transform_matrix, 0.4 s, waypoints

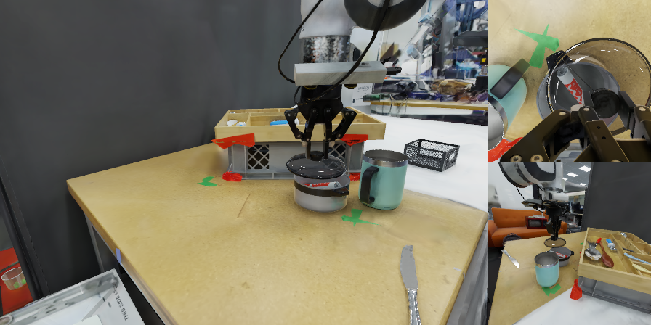R 548 66 133, 2 -2 -100, 83 56 1, 31. Camera 323 564 304, 61 -72 -34, -77 -64 -4
matrix: -0.562 0.827 0.024 0.548 0.826 0.563 -0.024 0.066 -0.033 0.006 -0.999 0.133; gripper: 0.031

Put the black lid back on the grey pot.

matrix: -0.586 0.810 -0.004 0.552 0.810 0.586 -0.003 0.022 0.000 -0.005 -1.000 0.126; gripper: 0.000
